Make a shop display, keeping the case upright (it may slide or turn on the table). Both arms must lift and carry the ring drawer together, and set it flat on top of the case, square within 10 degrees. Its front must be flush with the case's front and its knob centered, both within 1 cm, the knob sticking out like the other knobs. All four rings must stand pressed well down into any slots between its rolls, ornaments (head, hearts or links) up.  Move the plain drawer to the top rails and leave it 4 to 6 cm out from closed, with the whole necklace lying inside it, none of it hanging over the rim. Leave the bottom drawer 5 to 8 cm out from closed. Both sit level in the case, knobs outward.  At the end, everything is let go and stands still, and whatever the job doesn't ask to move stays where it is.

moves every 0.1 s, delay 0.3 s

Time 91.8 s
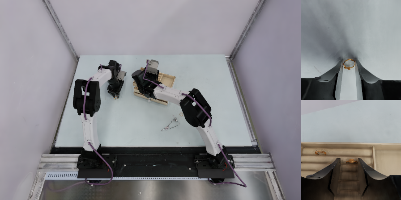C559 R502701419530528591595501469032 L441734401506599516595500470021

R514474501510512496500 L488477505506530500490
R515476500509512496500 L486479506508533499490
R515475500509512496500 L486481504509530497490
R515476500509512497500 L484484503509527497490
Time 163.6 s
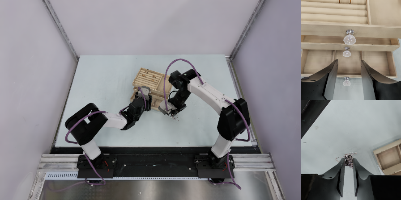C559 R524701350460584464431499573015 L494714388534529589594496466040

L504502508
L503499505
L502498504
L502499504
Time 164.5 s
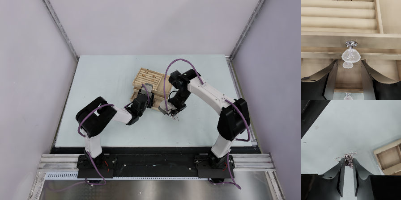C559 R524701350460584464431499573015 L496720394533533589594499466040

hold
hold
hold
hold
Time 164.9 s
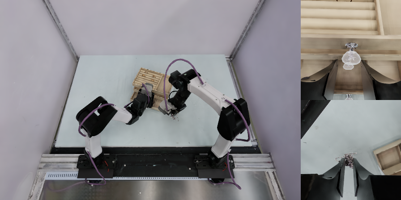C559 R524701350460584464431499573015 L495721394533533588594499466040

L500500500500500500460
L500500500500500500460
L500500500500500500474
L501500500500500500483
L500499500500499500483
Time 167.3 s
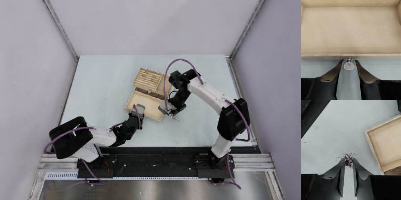C559 R524701350460584464431499573015 L484722361535537586592502462018

L498488503503503499490
L500493505
L501495506
L503494506
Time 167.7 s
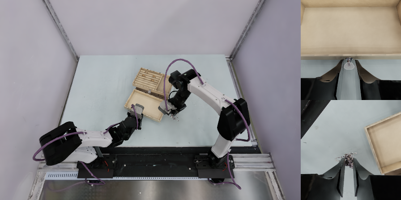C559 R524701350460584464431499573015 L483717360538535586591503459018

L502494508
L500491509503499498490
L501489509503499497490
L504487507504499496490
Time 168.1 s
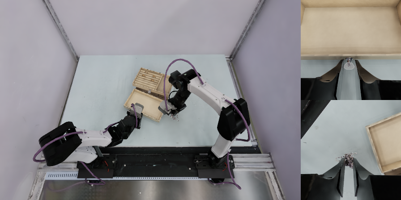C559 R524701350460584464431499573015 L482718361538537585590504457018

L505487505503500496490
L505487504503500496490
L505487504503500496490
L504487504504499496490
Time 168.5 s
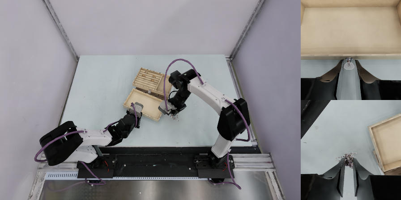C559 R524701350460584464431499573015 L481719362537538585591505458018

L504488504503499497490
L502490503503499497490
L502491503503499497490
L501493502502499498490
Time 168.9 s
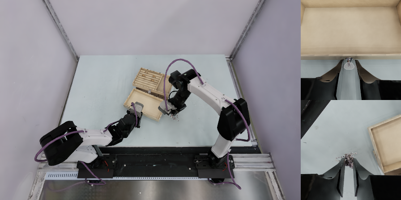C559 R524701350460584464431499573014 L482718362538537585590505458018

L500495501
L499497501
hold
hold
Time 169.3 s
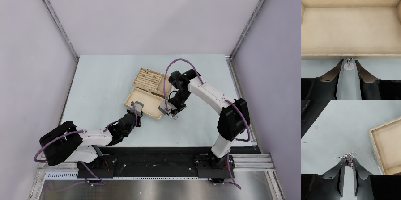C559 R524701350460584464431499573014 L483716363538535585591504458018

hold
hold
hold
hold
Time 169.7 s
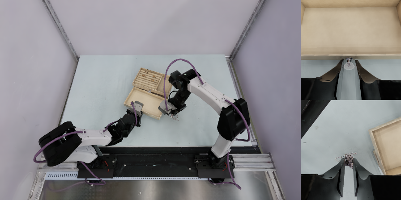C559 R524701350460584464431499573014 L483715363538534586591503458018

hold
L500496501501501499490
L500492503502503499490
L500489503504503498490
L501487503505503496490
L502491500506504496490
L501495499506504496490
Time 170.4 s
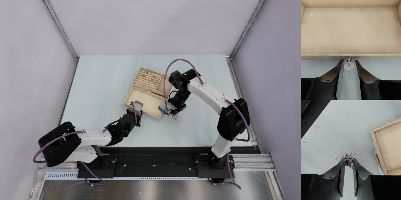C559 R524701350460584464431499573014 L482714364538533586591504459018

L498499498505504497490
L496503498504504498490
L496505499502503499490
L496506500502503499490
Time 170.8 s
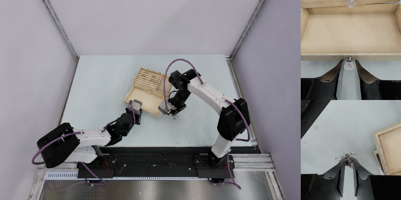C559 R524701350460584464431499573014 L483710365539527588591503458018

L498509500500503499490
L498511499499503499490
L499512499498502498490
L500512499497502497490
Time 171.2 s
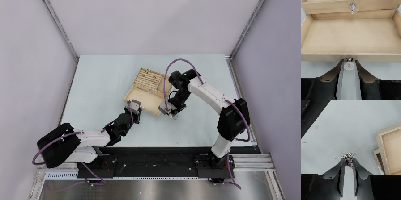C559 R524701350460584464431499573014 L482709366540522589591503458018

L500512499497501496490
L500511499496501494490
L500511500496499494490
L499511500496498493490
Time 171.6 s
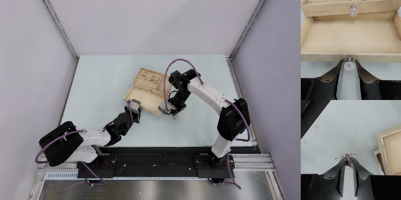C559 R524701350460584464431499573014 L482709368541520589591503458018

L500511500496497494490
L500511500496496495490
L502512500496495496490
L503512500496495498490
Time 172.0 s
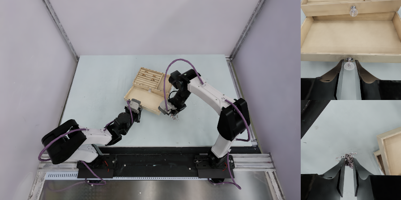C559 R524701350460584464431499573014 L483709369541519589591501458018

L505512500496495499490
L507511499495496499490
L505511499496498499490
L503511498496499499490
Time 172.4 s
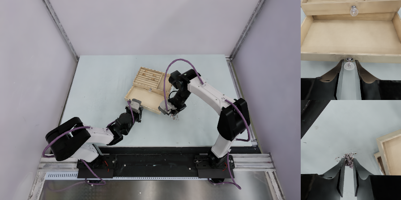C559 R524701350460584464431499573015 L484709369539518590592500461018

L501511497496499500490
L501511497496500500490
L501511497496500500490
L501511497496500500490
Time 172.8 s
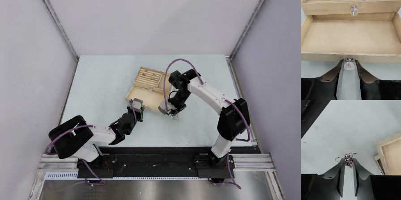C559 R524701350460584464431499573015 L485709370536518591593500463018

L500511497496500500490
L500510497496500500490
L500509497496500500490
L500508497497501500490
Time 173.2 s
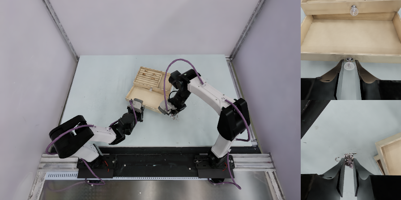C559 R524701350460584464431499573015 L485710370536518591593500463018

L499507497497501501490
L500506497
L499506497
L500504498
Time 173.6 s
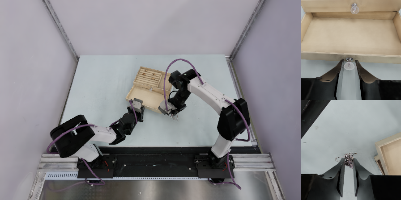C559 R524701350460584464431499573015 L485710370536519592593498464018

L500503498
L499502499
hold
hold
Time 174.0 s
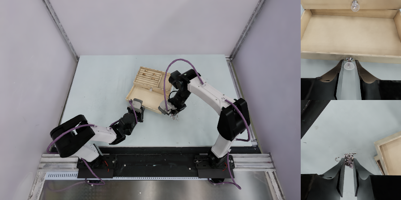C559 R524701350460584464431499573015 L485712370535521591593497465018

hold
hold
hold
hold
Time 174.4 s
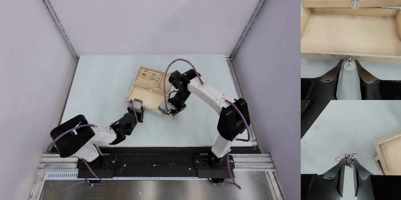C559 R524701350460584464431499573015 L485712370535522591593497464018

hold
hold
L500498499
L499496499502497497490
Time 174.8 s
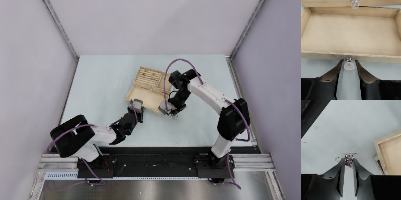C559 R524701350460584464431499573015 L485712369535522591593499464018

L498494499503494495490
L499496497503494495490
L501497496503495495490
L500495500503495495490
L498493503504494495490
L498491505504494495490
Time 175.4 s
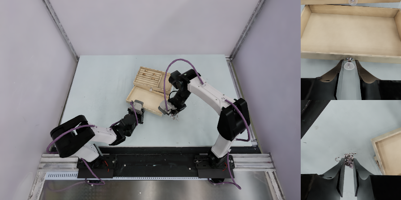C559 R524701350460584464431499573015 L485713368536523591593499463018

L498491505504494495490
L498491505504495495490
L498491505504495495490
L499491504503496496490
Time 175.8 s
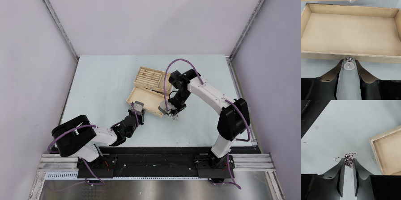C559 R524701350460584464431499573015 L486714367535523591593499464018

L499492503503497496490
L500494502502498497490
L500496502
hold
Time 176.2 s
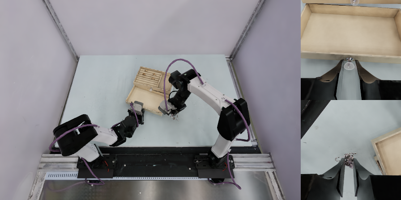C559 R524701350460584464431499573015 L485713368533521592594498467018

hold
hold
hold
hold
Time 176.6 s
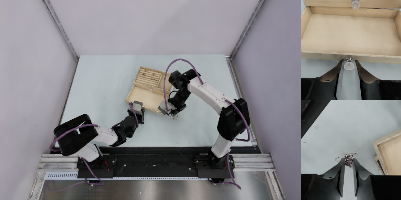C559 R524701350460584464431499573015 L485712368532518593595496468018

L501499501500501501490
L501498501501501502490
L501498502501500501490
L502498503
L503498504501500499490
L503498505501500498490
L503498506500499497490
L503497506500499496490
L503498506500498496490
L502498507500497496490
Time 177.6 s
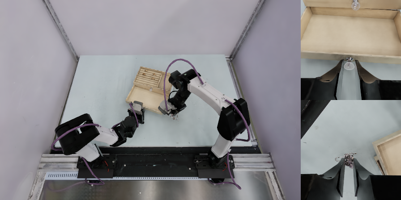C559 R524701350460584464431499573015 L486712368532517593595496468018

L504498508500496498490
L505499509499495499490
L508498510499495499490
L510498509499496500490
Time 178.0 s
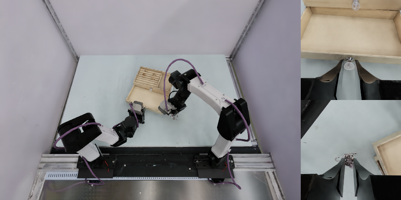C559 R524701350460584464431499573015 L486713369532517593595495469018

L508499507499497500490
L506499505
L504500503
L504500502
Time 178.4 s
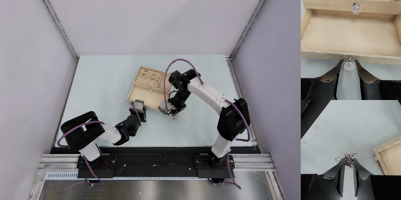C559 R524701350460584464431499573015 L487712371528516595596494472019

L503500502
L503500502
L503500502
L502500501
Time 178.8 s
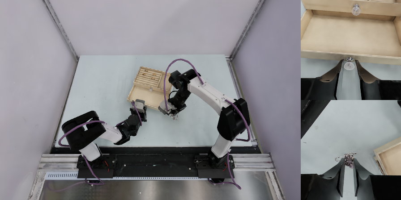C559 R524701350460584464431499573015 L488712371527516595596494473019

hold
hold
hold
hold
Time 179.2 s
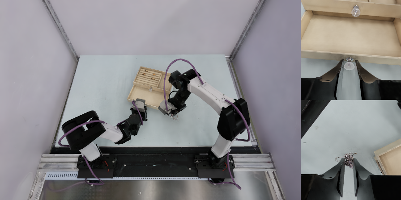C559 R524701350460584464431499573015 L488712372526516595596494474019

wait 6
R500488495496503499490
R500476490492506498490
R492460502492515502490
R485452513493523506490
R482456522492531510490
R483464525491535512490
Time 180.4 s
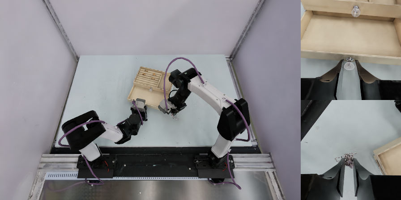C559 R524697351459584464433499574015 L488712372526517595596494474019

R483472526491537514490
R480474530494538516490
R479472533498539518490
R480471533500539519490
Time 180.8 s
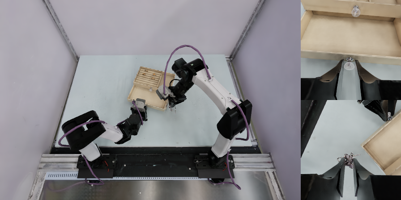C559 R520685357445579473455498589015 L488712372526517595596494474019

R482472533502539520490
R483473536503540520490
R484476537505540520504
R487476540507542520500
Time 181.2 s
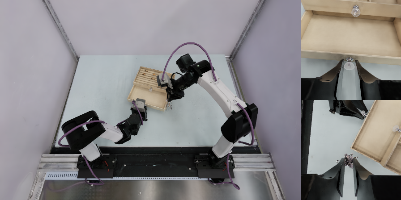C559 R516680364430571493489499599015 L488712372526517595596494474019

R488478541510542519506
R488478541512542519500
R484483532512535517508
R482489524511529516500
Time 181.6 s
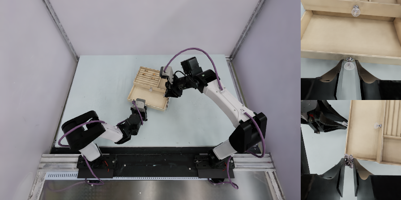C559 R514679369424563515520501598015 L488712372526517595596494474019

R484494521510521512500
R486496521509515509500
R491493520508511507500
R493494518507508506500
